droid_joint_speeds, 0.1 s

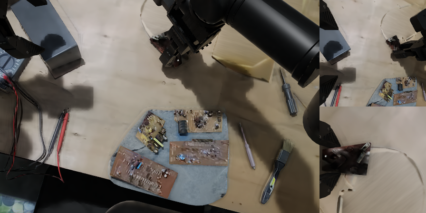R joints -86 -4 107 -57 -107 69 -11, 468 -14 17, 0 0 -100, 77 -63 0, 51. L joints -98 87 -93 -128 41 49 -58, 373 269 207, 11 -41 -91, -97 -25 0, 87. Camera 153 66 854, 20 -8 -98, 24 -96 13

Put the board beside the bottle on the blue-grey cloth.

[-0.11, -0.22, -0.41, -0.26, -0.40, 0.35, -0.54, 0.90, 0.00, 0.00, 0.00, 0.00, 0.00, 0.00, 0.00, 0.19]
